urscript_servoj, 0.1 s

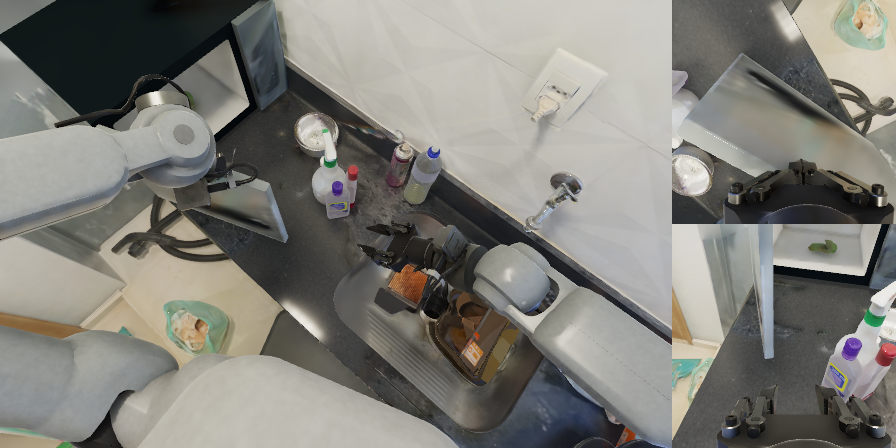R joints -113 -31 77 125 84 -20 -20, 383 11 221, 17 74 -65, 98 -16 6, 42. L joints 59 61 -39 -127 -24 -13 58, 355 326 300, 24 26 -94, -62 78 6, 0. Camera 123 -26 935, 34 14 -93, 37 -93 0
servoj([-1.9682, -0.5477, 1.3428, 2.1814, 1.4633, -0.3555, -0.3567]) # right
rq_move(136) # right
servoj([1.0258, 1.0613, -0.6795, -2.2132, -0.4166, -0.2259, 1.0203]) # left
rq_move(255) # left

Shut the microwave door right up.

servoj([1.0665, 1.0734, -0.6933, -2.1810, -0.4084, -0.2074, 1.0061]) # left
